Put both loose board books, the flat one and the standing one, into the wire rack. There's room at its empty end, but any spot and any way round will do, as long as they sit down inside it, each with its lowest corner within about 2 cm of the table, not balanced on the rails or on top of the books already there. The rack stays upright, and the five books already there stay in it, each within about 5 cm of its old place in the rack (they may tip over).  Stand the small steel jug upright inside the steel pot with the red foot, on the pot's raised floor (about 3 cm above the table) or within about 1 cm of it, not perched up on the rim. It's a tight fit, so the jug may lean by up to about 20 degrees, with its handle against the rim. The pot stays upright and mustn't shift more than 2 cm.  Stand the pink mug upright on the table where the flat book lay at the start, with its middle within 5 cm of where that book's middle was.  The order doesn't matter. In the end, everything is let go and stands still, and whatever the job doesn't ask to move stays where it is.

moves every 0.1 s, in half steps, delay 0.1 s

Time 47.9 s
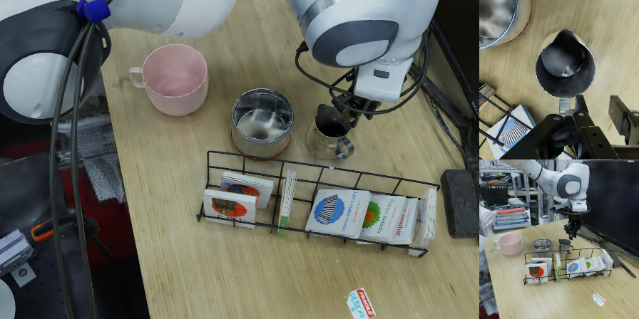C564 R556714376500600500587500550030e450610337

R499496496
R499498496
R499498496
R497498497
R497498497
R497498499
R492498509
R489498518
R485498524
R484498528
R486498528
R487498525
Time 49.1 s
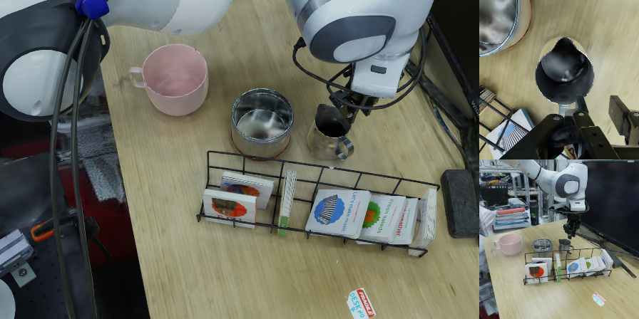C564 R555714379500600500587500550030e449610337

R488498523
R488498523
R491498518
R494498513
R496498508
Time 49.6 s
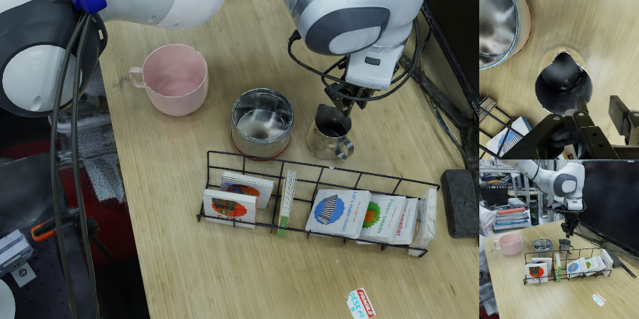C564 R554714381500600500587500550030e448610338

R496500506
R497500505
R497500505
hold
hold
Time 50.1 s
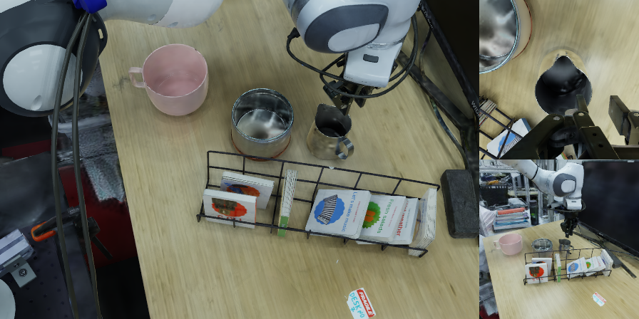C564 R553714382500600500587500550030e448610338

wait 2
R500518500
R499534498
R499548498
R503554497
R508554498
R512546498
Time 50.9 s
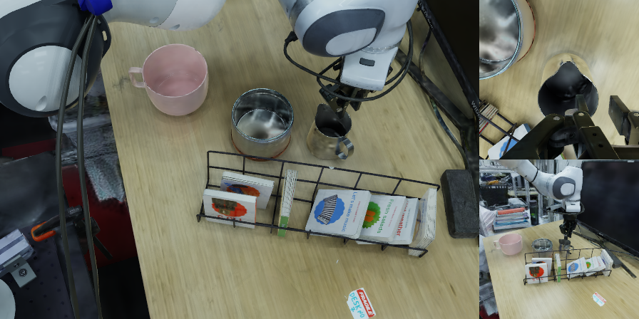C564 R551719382498600499586502550030e449611339

R513540500
R513536502
R513534502
R513532502
R513530502
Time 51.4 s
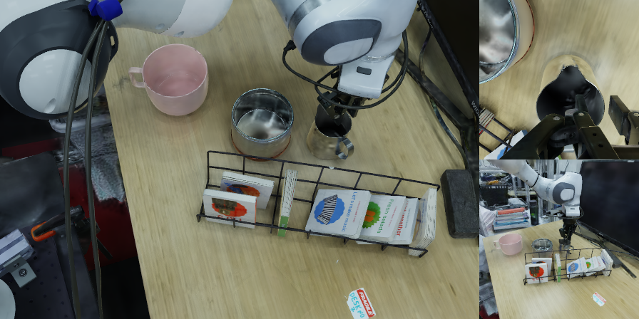C564 R551723382498600498586503550030e450613340

R513526502503500497470
R513522502503500497470
R513518502505500496473
R516516503505500496482
R516516503505500496492
